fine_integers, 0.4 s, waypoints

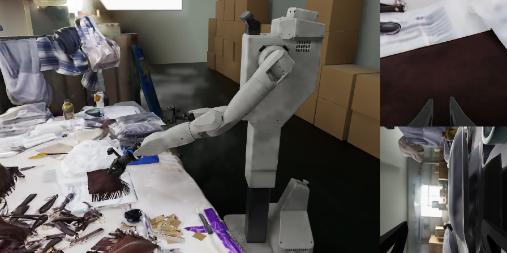R 620 -561 161, 99 -11 5, 5 -1 -100, 79. L 866 215 86, 78 1 -63, 0 -100 -1, 18. Base. Camera 442 1836 940, -1 -94 -34, -100 1 0
61977,-56102,16079,-11267,12502,-13161,7940,86600,21499,8619,-28264,92,-13489,1798,0,0,0

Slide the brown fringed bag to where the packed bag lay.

60930,-56025,15877,-11231,12532,-13091,8023,87575,20823,8225,-28291,122,-13512,2000,0,0,3
